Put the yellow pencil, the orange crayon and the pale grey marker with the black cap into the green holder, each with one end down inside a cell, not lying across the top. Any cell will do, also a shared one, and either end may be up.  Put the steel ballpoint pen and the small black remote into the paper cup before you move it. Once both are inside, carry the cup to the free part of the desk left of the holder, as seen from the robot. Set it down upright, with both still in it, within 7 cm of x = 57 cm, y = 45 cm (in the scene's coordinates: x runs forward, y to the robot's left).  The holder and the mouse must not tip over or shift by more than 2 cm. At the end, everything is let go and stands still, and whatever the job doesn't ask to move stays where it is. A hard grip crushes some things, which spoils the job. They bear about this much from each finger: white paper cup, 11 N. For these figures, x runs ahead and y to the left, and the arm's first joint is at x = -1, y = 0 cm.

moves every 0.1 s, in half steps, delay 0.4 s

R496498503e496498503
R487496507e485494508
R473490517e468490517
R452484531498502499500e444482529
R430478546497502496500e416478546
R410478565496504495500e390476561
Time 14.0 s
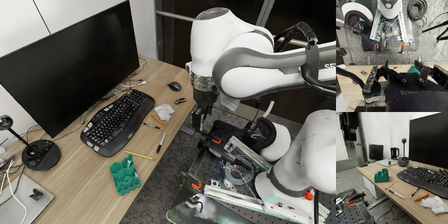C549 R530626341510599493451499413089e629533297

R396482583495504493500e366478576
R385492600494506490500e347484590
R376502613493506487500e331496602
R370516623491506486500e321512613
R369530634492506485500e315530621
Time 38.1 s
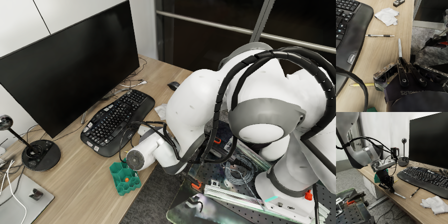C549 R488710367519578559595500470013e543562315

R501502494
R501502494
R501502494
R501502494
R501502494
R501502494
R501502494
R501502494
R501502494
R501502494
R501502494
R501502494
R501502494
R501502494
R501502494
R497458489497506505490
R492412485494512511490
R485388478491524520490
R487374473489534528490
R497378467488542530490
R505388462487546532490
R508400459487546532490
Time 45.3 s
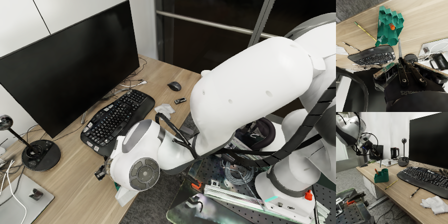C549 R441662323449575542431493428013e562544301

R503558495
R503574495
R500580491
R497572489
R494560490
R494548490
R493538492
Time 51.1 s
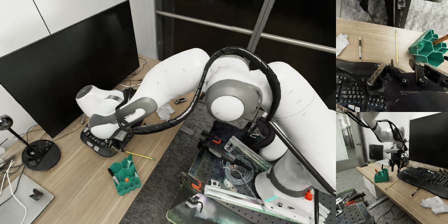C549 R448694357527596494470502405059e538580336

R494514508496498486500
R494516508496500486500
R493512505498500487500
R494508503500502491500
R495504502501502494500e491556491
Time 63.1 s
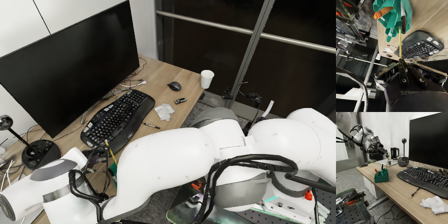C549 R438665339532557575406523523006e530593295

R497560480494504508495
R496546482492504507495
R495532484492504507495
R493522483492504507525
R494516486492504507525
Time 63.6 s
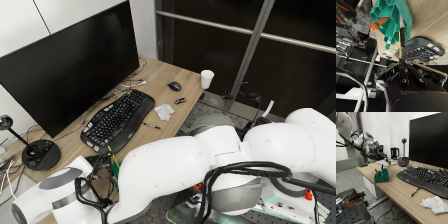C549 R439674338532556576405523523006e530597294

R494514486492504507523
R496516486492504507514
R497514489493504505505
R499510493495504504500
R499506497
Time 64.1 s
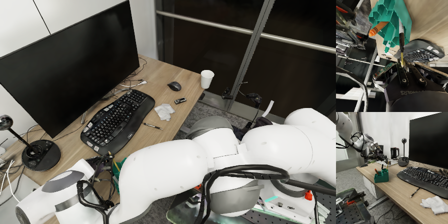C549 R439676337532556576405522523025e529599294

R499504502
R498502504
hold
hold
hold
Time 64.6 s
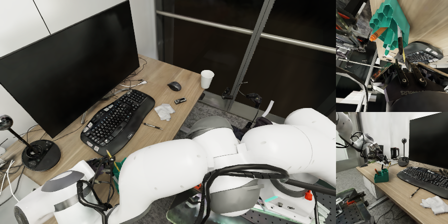C549 R438678336532559574405521524031e529599294

R497454489
R494408481
R492366473501500498529
R496336469500498496529
R498324465500498496526
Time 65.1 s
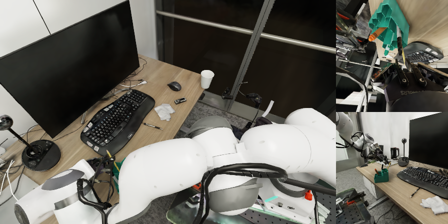C549 R438678336532560574405520524031e529599294

R500324466501498494517
R503374477503498495508
R504426488503498495500
R505470498506498494500
R508488502506498492500
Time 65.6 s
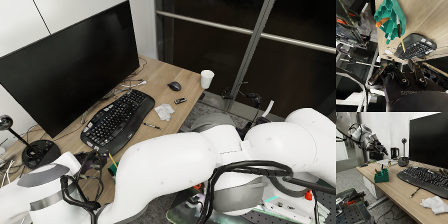C549 R435653331531562572405519525059e530596294

R507494504506498492500
R506492506507498495500
R504488505506498497500e501502494
R504488500
R503488499
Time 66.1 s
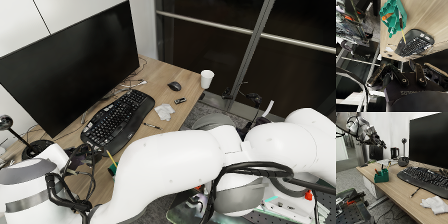C549 R435645329531562572405520524059e530596293

R504488502e502496496
R503490504
R502494501e501496498
Re501496498
R504500497
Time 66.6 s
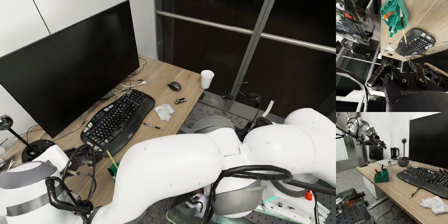C549 R435645329531560574405521524059e530598293

R504500497
R504502497
R504504497
R502504496
R502506496
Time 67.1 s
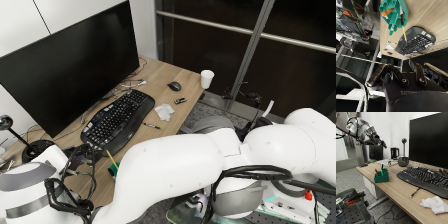C549 R435643330531559575405520524059e530597293

R499504497
R497504496e498506499
R496504498
R496504500
R496502500e497510501
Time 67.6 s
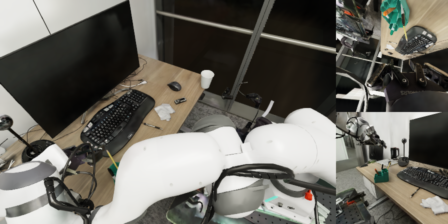C549 R436643330532559574405521524059e530596293

R497502501
R499506511497502501500e497510510
R502522539490504497500e493506526
R508546582481508492500e490502552
R519574629467512489500e490494578
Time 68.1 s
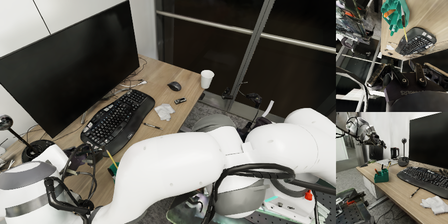C549 R436644329532560574405521523059e530596294

R534604666450518487500e491484609
R556622691436524488500e499472633
R577630707426528494500e511464653
R597630713421532503500e526452666
R615626709417538515500e545444674
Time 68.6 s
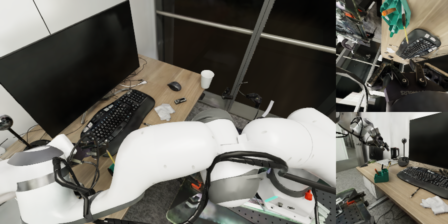C549 R437654342538568563407528526059e529595303

R629616699415544527500e565440675
R639602688420550539500e584436672
R648584684428556550500e603434664
R656566679439560558500e620432653
R664548677453566563500e632432635
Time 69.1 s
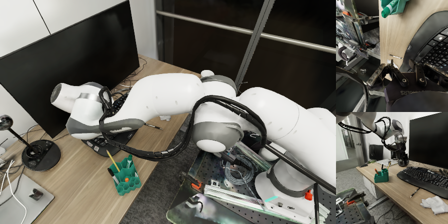C549 R454680385544589514413538530059e534591333

R672534670465568561500e642434617
R680524660478570558500e643438597
R683516646488570552500e640442577
R681512629494566545500e630448558
R672508606501560537500e616454542
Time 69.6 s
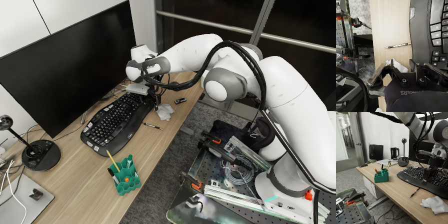C549 R484694425504595468419522555059e554582362

R649504582503550529500e597462527
R616502558505538521500e576468516
R575500534504524514500e550478509
R534498514502512508500e526486503
R508498502502504505500
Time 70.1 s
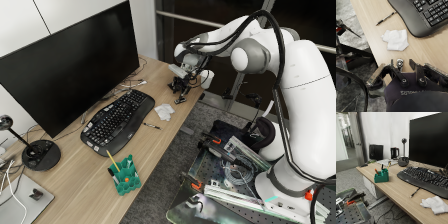C549 R519698453463589473448504585059e576575375

R496498500
hold
R502502505
R503502506
R503502506
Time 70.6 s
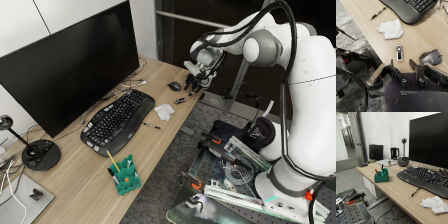C549 R529697457456587478458501591059e584571377

R504502505
R504502505
R503502504
hold
hold
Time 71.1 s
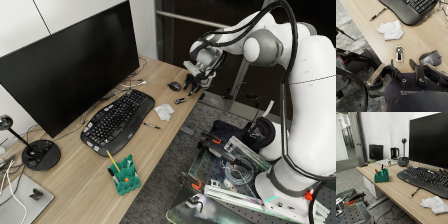C549 R529697457455587478457501590059e584571377

R496502500
R496502500
hold
hold
hold
hold
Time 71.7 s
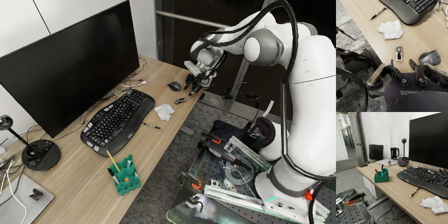C549 R529697457455587478457500590059e585571377

hold
R494524499
R488540496
R484552496
R483552498
R483546502
R486534506
R486526509
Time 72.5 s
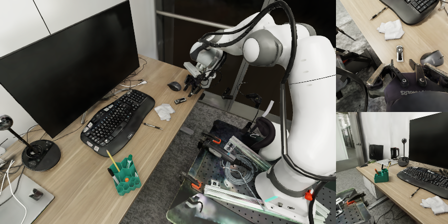C549 R528701456455586478457501590059e584573378

R488522509
R488520509
R489522508
R489522508
R491516509
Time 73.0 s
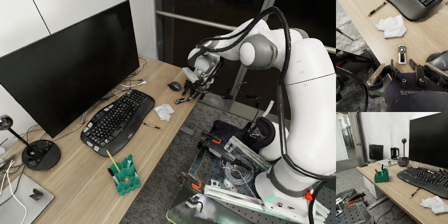C549 R526707454455586477458502591059e583577379

R493512510
R493506510
R493504510
R494502508503498499460
R494504508503498499460
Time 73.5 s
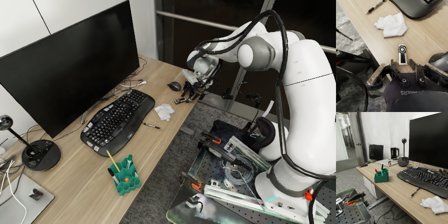C549 R526710454454586477458502591059e583579380

R494504506503500499460
R497504505503500499460
R499504502501500498464
R502502501501500498472
R504502500501500498473
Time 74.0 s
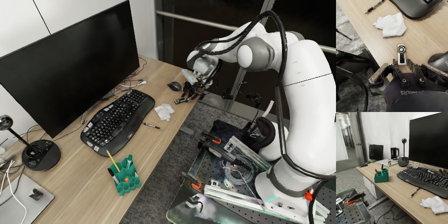C549 R525710455454586478457501590037e582579380

R504502500501500498473
R504502500
R504502500
R504502500
R504502500
R505502498
R505502498
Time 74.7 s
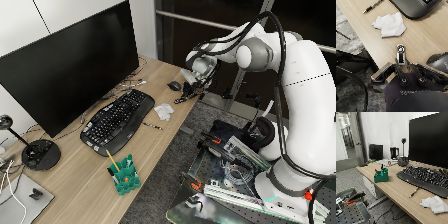C549 R524711455454586478457500590028e582580380

R505502498
R505502498
R505502498
R505502498
R504502497
R504502497
R504502497
R504502497
R504502497
R502502496
R502502496
R508458502501500494490
R513414505503500490490
R525378516508500477490
R532350522512500465490
R539342521514502457490
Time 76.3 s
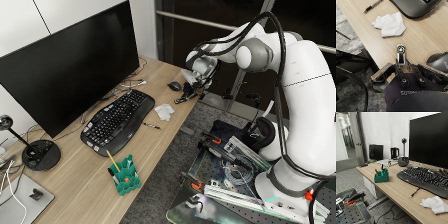C549 R525711456455587479457500590028e581578379

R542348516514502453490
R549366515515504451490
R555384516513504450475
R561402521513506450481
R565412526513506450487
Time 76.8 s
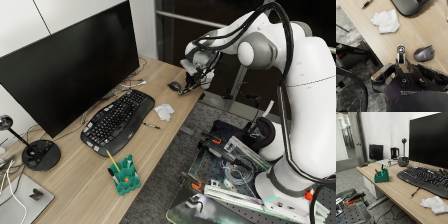C549 R532691465473596490457497590026e578569373

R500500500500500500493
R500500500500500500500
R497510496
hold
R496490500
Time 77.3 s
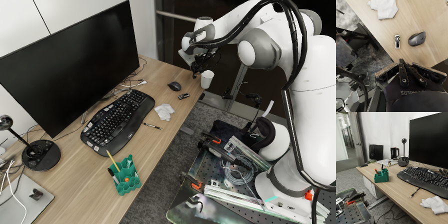C549 R541675471498600501457498590000e574562365

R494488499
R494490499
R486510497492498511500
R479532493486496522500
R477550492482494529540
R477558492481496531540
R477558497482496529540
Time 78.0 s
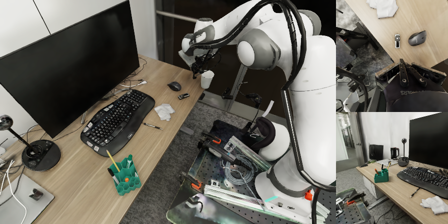C549 R540678470496600501458498590000e575563366

R476542498487496520540
R473534499488498518538
R473528499489498517529
R473526499489498517520
R478528499490498515511
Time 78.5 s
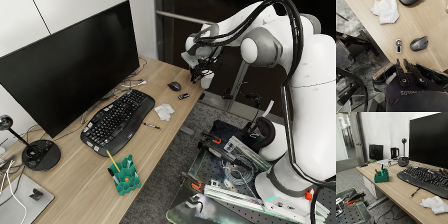C549 R539686469482598492455499589030e579566371

R480528499490498515500
R480528499490498515500
R480528499490498515500
R482522499492500511500
R484516500493500510500
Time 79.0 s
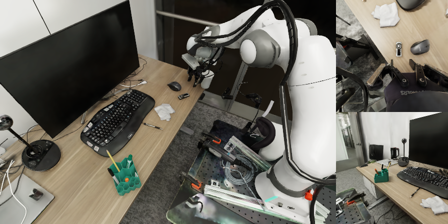C549 R536689468475596488454499589060e581569374

R485510499494500506500
R485508499494500506500
R487508500494500506500
R488508498494500506500
R491508500
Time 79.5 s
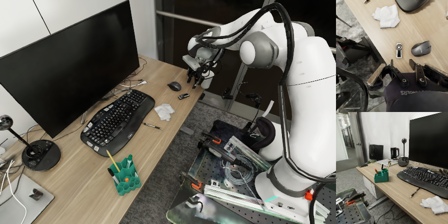C549 R536692468472595485453500588060e582572376

R495508502
R497504501
hold
hold
hold
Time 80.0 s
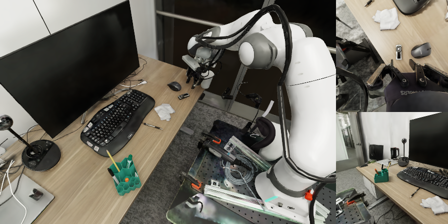C549 R534693468469594483453500588060e582573377

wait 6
R500528496501502498500
R499552493
R498570492
R496566495
R494562499
R492550502
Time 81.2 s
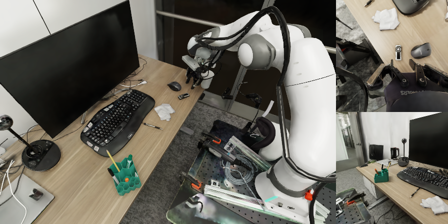C549 R534694468469593483453501588060e581575378

R490542506505500498500
R491536509505500498500
R490532510505500498500
R490530510505500498500
R489530512505500498500
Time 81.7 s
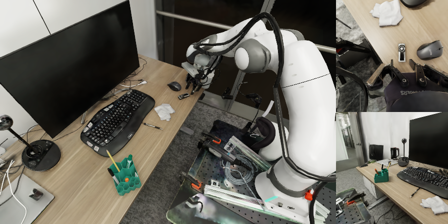C549 R534704465470593482453502588060e580579379

R489530512505500498500
R489528512507500499500
R491524513507500499500
R492518511505500498500
R492512511
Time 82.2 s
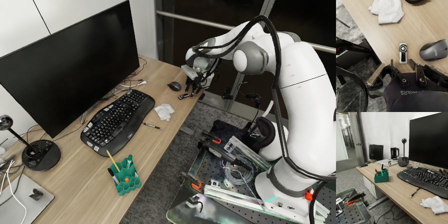C549 R533708465470594481453503588060e580581380

R492510511
R492508511505502498460
R493510510505502498460
R494510508504502500460
R497508505503500499460
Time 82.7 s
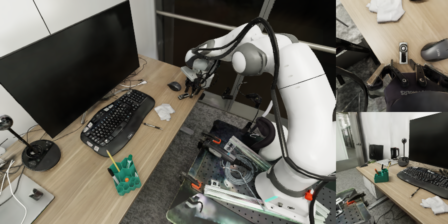C549 R533710465470594482453502588060e579583381

R500504504501500498463
R503502504500500500472
R504502502500500500472
R504502500500500500472
R504502500
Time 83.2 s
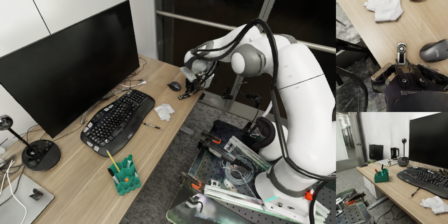C549 R532711466470594484453500588029e579583381

R504502500
R504502500
R504502500
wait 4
R508454502504500493490
R512406507505500487490
R525366516512502473490
R534338516516504461490
R544334510518504450490
R551344502518506446490
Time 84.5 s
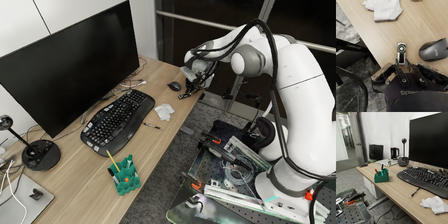C549 R533710468471595485454499589028e578581379

R561364501518506446490
R568382505519508444490
R574400510520508445490
R576412516520510445490
R575426520522508446490
